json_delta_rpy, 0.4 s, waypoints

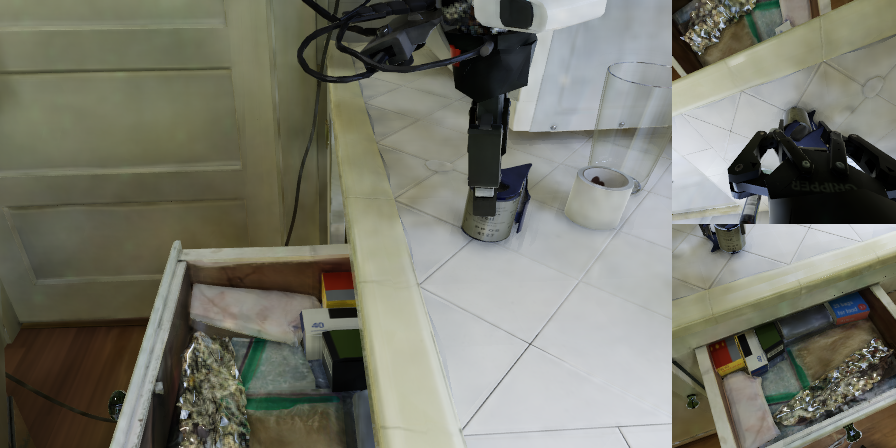R 583 -267 49, 7 -10 -99, 75 67 -1, 64. Camera 214 -592 319, 42 72 -55, 86 -51 0

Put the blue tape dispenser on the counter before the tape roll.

{"arm": {"position": {"x": 8.6, "y": 2.8, "z": -0.9}, "rotation": {"roll": 0.3, "pitch": -0.2, "yaw": -0.2}, "grip": 0.27}}
